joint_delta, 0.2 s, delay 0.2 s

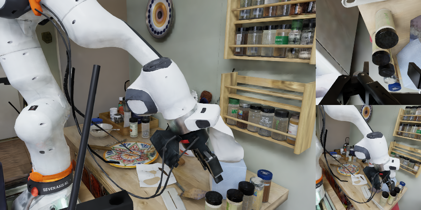R joints -28 -15 -21 -155 31 164 -57, 331 -368 192, 43 -18 -88, 37 93 -1, 64. Camera -130 -726 542, 58 77 -26, 80 -60 0

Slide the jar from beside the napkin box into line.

R532536474499537501447499
